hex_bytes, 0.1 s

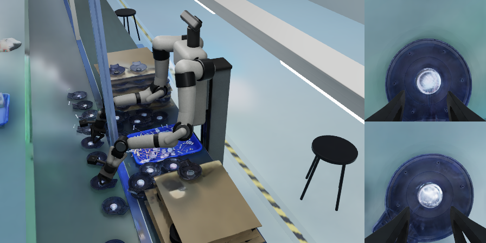R -496 1222 1609, -40 90 -15, -35 0 94, 48. L -381 1218 1278, -43 90 10, 23 0 97, 47. Base. Camera 1245, 0 56 83, 100 0 0

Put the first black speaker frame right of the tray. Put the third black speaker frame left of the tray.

82D8028207FF81C7FF7A28158058357FD80980377A800800800
